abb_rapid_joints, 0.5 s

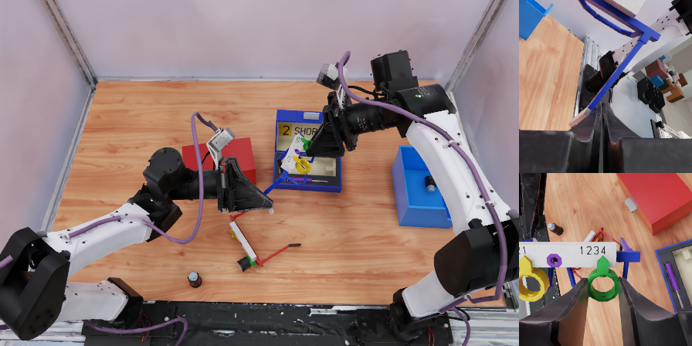R joints 15 88 92 -58 -56 -27, 288 -94 292, 10 88 -47, 90 -28 -33, 29. L joints -35 72 34 41 54 -47, 180 0 255, 3 -100 4, -71 1 70, 0. Camera -184 -10 942, 53 3 -85, 3 -100 -2
T_ROB_R: MoveAbsJ [14.9,88.2,91.6,-58.0,-56.1,-27.0], vmax, fine, tool0;
T_ROB_R: g_MoveTo 29.0;
T_ROB_L: MoveAbsJ [-34.9,71.8,33.5,41.4,54.3,-47.1], vmax, fine, tool0;
T_ROB_L: g_MoveTo 0.0;

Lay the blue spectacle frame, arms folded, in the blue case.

T_ROB_R: g_MoveTo 17.8;
T_ROB_L: MoveAbsJ [-35.5,85.0,50.7,39.2,52.0,-46.1], vmax, fine, tool0;
